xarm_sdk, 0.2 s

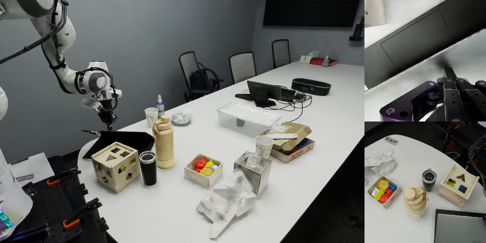R 456 368 148, -1 -2 -100, -25 97 -2, 0. Camera 116 -632 675, 57 69 -45, 76 -65 -2
arm.set_servo_cartesian([455.9, 367.6, 148.2, -178.9, -0.8, -165.5])
arm.set_gripper_position(0)

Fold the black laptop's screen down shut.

arm.set_servo_cartesian([434.6, 348.5, 117.2, -180.0, -0.2, -164.6])
